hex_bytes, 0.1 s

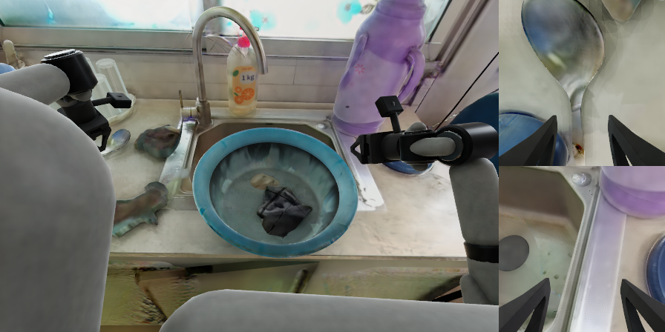R 304 408 466, -17 68 71, 98 2 21, 60. L -377 417 477, -11 99 11, 74 15 -66, 43. Base. Camera 667, 2 72 70, 100 -3 0

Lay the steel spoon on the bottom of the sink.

8008008008008008005347E37C780083A7E27FD887800800800
